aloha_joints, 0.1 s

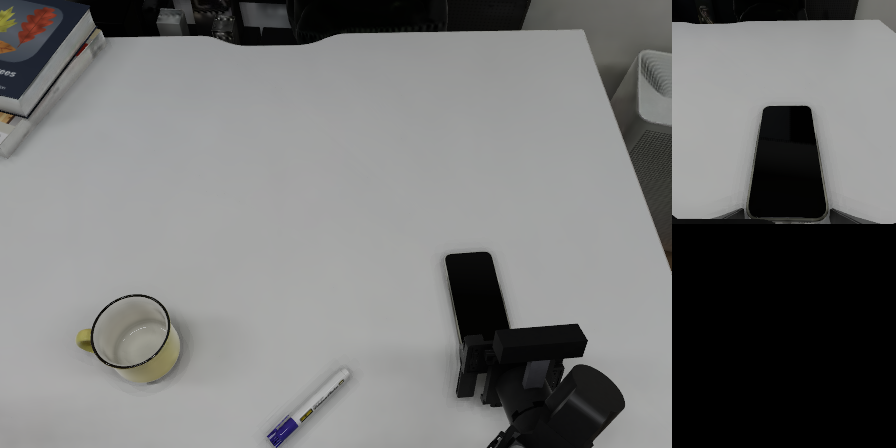R joints -43 121 52 35 -43 -23, 404 -231 14, 91 9 -40, 9 -100 -2, 74. Camera 147 -19 771, 52 -1 -86, 0 -100 1
[-0.742, 2.106, 0.914, 0.608, -0.750, -0.403, 1.00]

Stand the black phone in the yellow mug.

[-0.725, 2.122, 0.939, 0.609, -0.732, -0.385, 0.99]
